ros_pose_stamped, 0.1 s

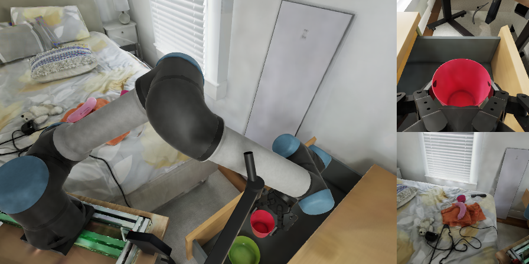R 193 -597 57, -57 45 -69, 61 79 1, 71. Camera -171 -470 752, 72 19 -67, 25 -97 0
pose: {position: {x: 0.1928, y: -0.5966, z: 0.0574}, orientation: {x: -0.295, y: -0.871, z: -0.132, w: 0.370}}
gripper: {position: 0.0710}

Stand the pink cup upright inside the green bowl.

pose: {position: {x: 0.1503, y: -0.5667, z: -0.0116}, orientation: {x: -0.284, y: -0.843, z: -0.156, w: 0.429}}
gripper: {position: 0.0311}
